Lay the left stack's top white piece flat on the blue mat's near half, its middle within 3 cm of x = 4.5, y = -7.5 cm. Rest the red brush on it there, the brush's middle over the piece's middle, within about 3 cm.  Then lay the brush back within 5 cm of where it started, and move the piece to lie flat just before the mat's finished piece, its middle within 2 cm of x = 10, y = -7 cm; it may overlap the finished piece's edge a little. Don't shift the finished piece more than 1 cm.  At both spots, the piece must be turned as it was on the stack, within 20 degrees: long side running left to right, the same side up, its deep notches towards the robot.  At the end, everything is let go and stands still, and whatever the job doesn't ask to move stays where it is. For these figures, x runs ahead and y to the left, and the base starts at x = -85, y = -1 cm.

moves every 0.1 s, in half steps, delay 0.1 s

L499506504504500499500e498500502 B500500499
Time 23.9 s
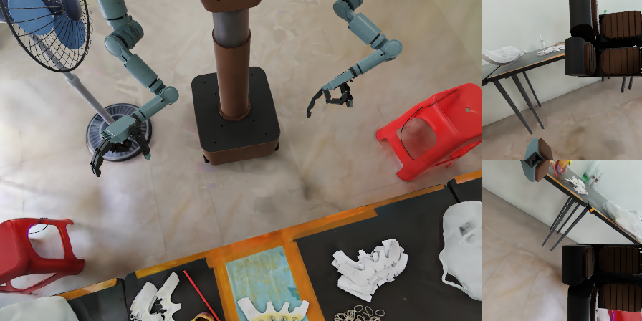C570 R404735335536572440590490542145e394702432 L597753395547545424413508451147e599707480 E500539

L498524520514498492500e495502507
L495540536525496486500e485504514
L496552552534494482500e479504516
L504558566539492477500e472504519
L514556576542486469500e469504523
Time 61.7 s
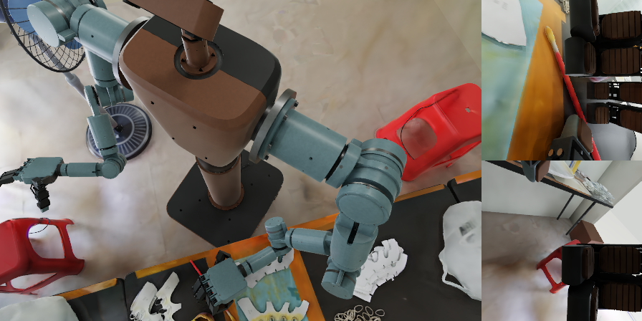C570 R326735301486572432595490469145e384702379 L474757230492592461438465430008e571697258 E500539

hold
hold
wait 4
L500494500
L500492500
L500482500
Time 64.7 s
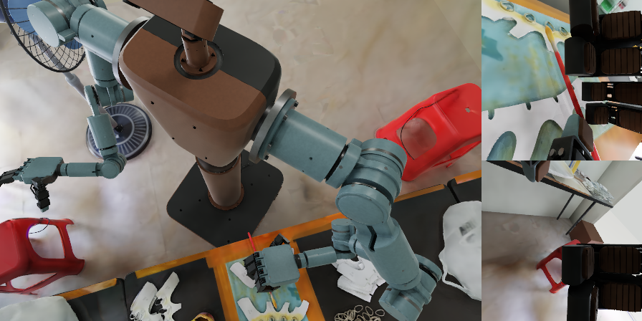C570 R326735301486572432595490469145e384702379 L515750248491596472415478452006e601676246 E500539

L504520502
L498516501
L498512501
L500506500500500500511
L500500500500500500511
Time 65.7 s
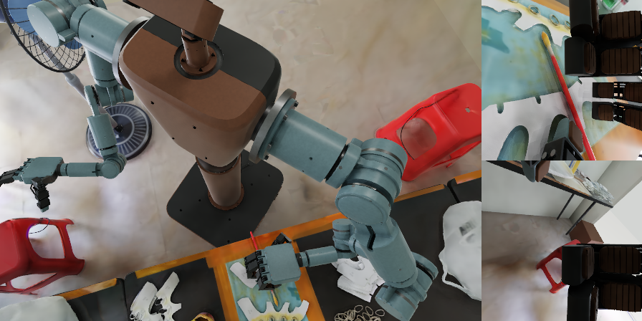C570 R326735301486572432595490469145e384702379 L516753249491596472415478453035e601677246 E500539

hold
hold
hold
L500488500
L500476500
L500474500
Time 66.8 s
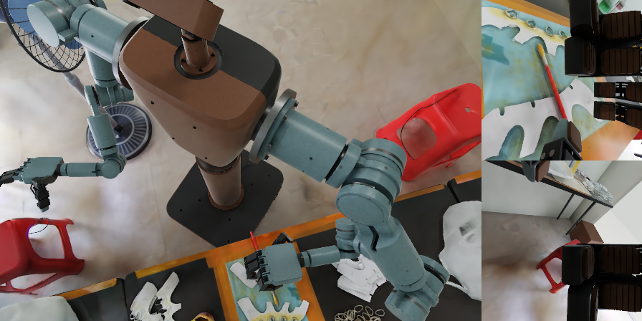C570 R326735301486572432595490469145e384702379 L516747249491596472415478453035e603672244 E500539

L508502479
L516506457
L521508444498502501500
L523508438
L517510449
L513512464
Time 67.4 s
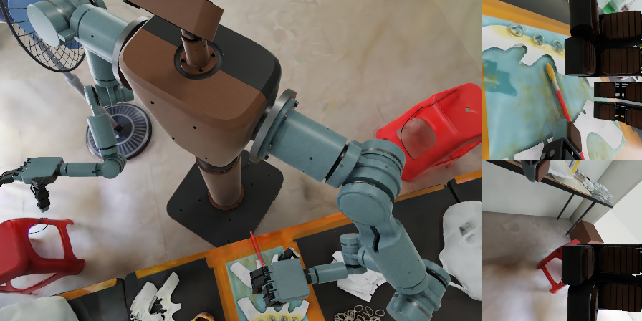C570 R326735301486572432595490469145e384702379 L521749237490596473414478453035e602671243 E500539

L507520481
L501524497
L498520501
L500514500
L500512500498502501485
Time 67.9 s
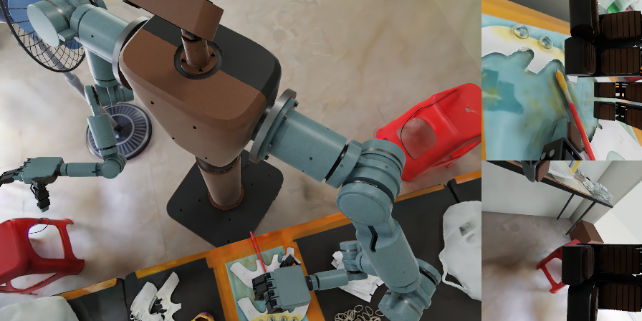C570 R326735301486572432595490469145e384702379 L522754233490595472414478454035e600675243 E500539

L498512501498502501485
L498510501500500500492
L498506501500500500494
L500506500500500500493
L500504500
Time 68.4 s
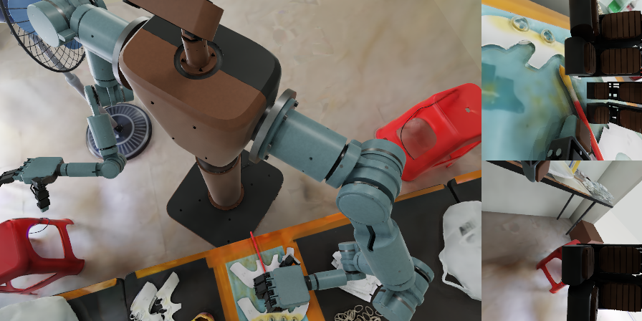C570 R326735301486572432595490469145e384702379 L522757233490595472414477454009e598677244 E500539

hold
hold
L500498500
hold
L500494500
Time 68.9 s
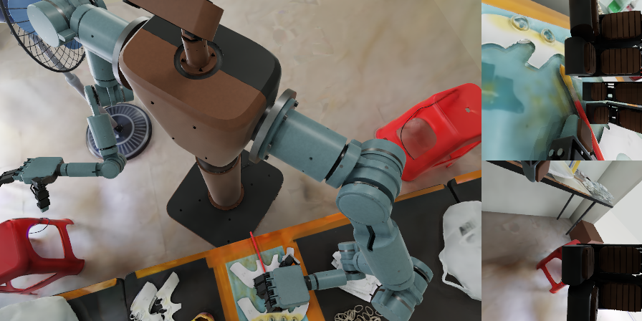C570 R326735301486572432595490469145e384702379 L522757233490595471414477454008e598677244 E500539

L500488500
L500480500
L500476500
L502470499
L500464500
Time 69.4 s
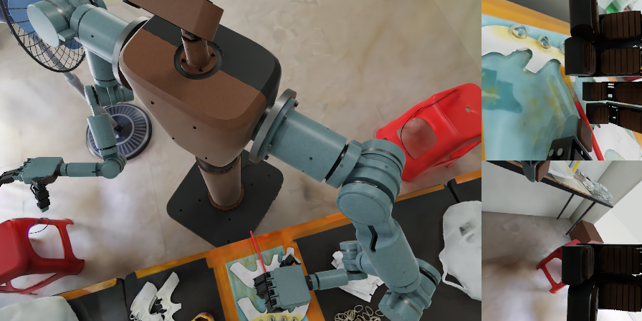C570 R326735301486572432595490469145e384702379 L522752233490595472414477454008e601674243 E500539

L499478498
L501492497
hold
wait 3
L477498491498490501500
L454496479498480504500
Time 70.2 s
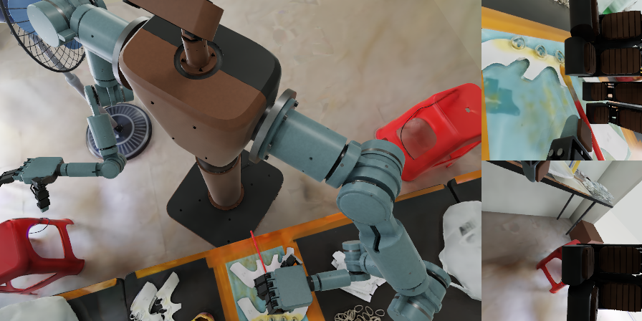C570 R326735301486572432595490469145e384702379 L521749232490595471415477453008e602671242 E500539

L432496472497474507500
L419496466497470507500
L412496465497468507500
L411498464495466508500
L419510468498470508500
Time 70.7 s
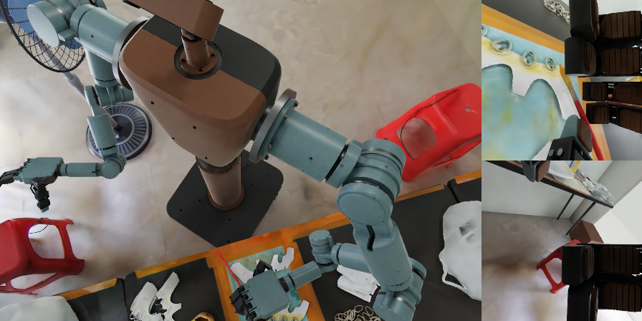C570 R326735301486572432595490469145e384702379 L502748223495593464432470433008e594681245 E500539

L428520472497474507500
L445522480498482504500
L462522488500488504500
L482520495499494503500
L496520500
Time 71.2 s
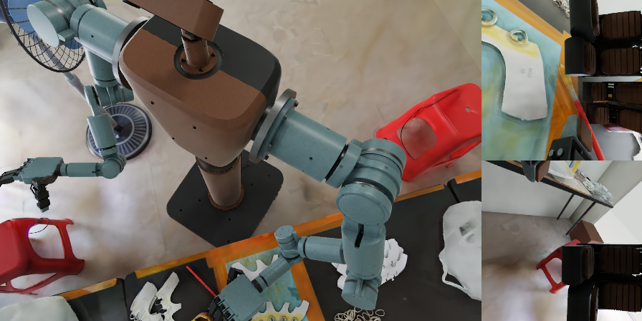C570 R326735301486572432595490469145e384702379 L487754217498592462447466422008e579693253 E500539

L498516501
L498512501
L500506500500500500509
L500498500500500500509
L500496500500500500512
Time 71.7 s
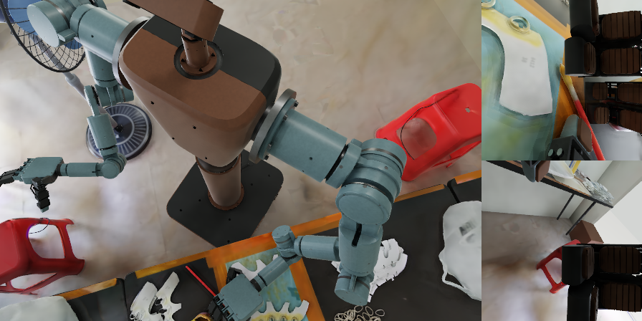C570 R326735301486572432595490469145e384702379 L487756217498592461447466422012e577695254 E500539

L500494500500500500510
L500492500500500500508
L500490500500500500505
L500494500
hold
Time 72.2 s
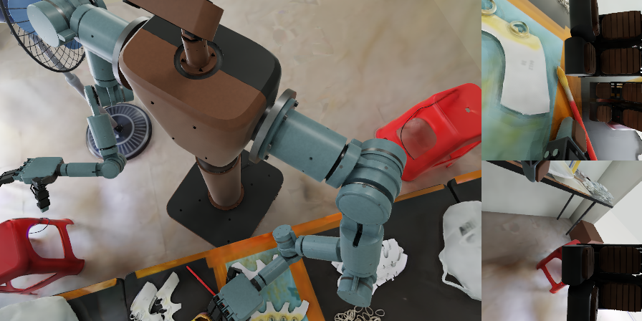C570 R326735301486572432595490469145e384702379 L487755217498592462447466422023e578694254 E500539

hold
hold
L500486500
L502474499
L517466513503488501500
L534460524504478502500
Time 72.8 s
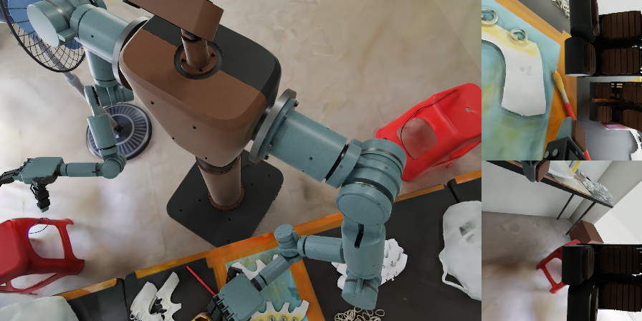C570 R326735301486572432595490469145e384702379 L488749217500592461451466420024e581694256 E500539

L559456548508462505518
L583456568509444504519
L596482581513436506525
L602506587514434508519
L597510583513436506507
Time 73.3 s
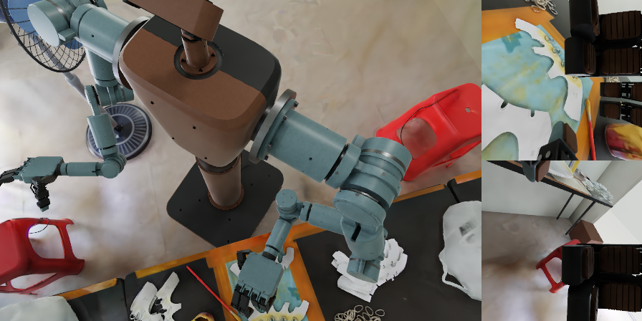C570 R326735302485572432594490469145e384702379 L512742234514595473499473404057e586698272 E500539

L589512576512440504500
L561508556509456504500
L541508538507472503500
L520504516503486501500
L503500505
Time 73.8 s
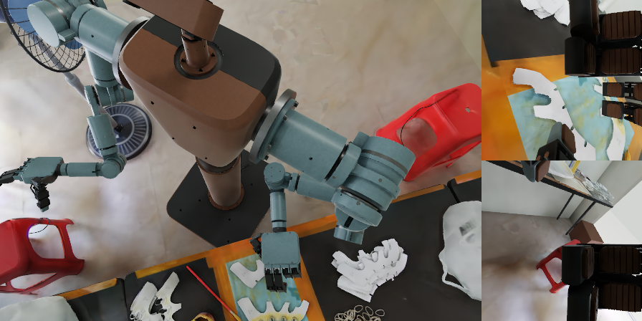C570 R326735301486572432595490469145e384702379 L528745247520597486534480408058e581702291 E500539

hold
hold
hold
L497512499
L496524498
L496526498498502501500
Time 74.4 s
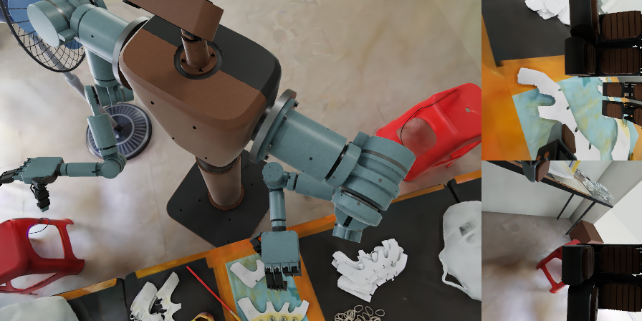C570 R326735301486572432595490469145e384702379 L527746247520597486535480408058e580702292 E500539

L494528499
L497526499
L500520500
L500518500
L500516500
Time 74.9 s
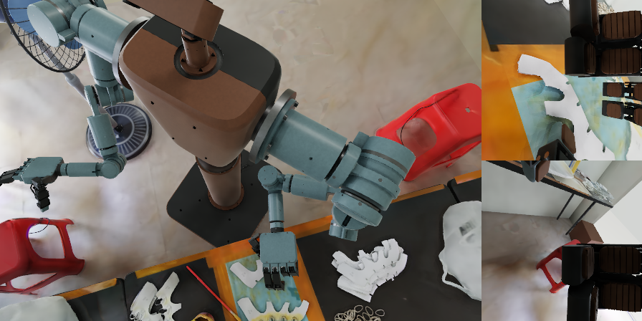C570 R326735301486572432595490469145e384702379 L526753246519597485534479408058e577703293 E500539

L498512497500500500484
L498510494502500499486
L499508491500500500488
L496508490500500500492
L500506496501498497488
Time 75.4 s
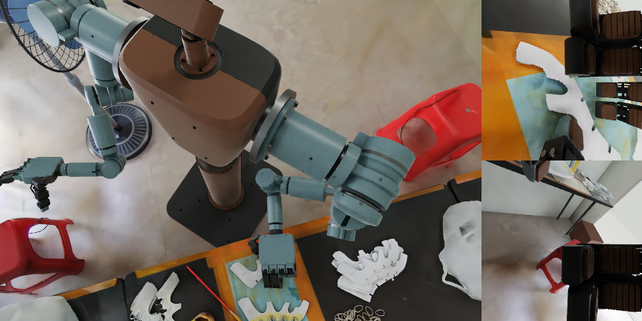C570 R326735301486572432595490469145e384702379 L525756245518597485534480408033e575703293 E500539

L502502499500498500492
hold
hold
L500492500
L500482500
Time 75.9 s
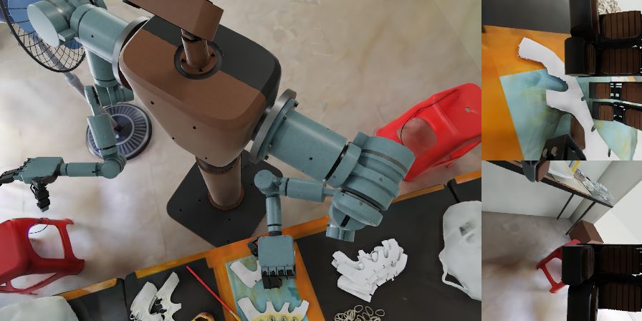C570 R326735301486572432595490469145e384702379 L525756244519597485535480408024e575704293 E500539

L498470501
L500462500
L500470500
L497476499
L500488500
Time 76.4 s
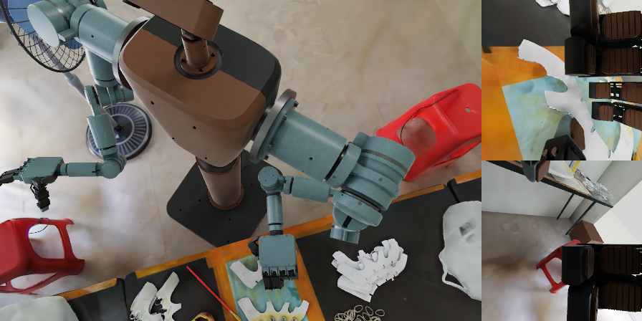C570 R326735301486572432595490469145e384702379 L525748244519597486535480408024e578703291 E500539

hold
hold
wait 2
L505504482
L512506466500498500500
L514508455499496498500
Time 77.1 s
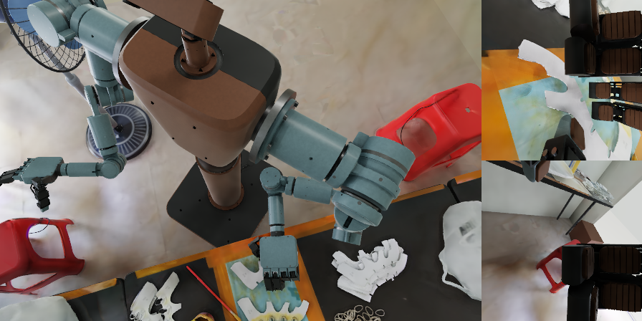C570 R326735301486572432595490469145e384702379 L527749241519597486535480408024e580703289 E500539

L516510450499494498500
L512512459
L510512470
L508516486
L502520496
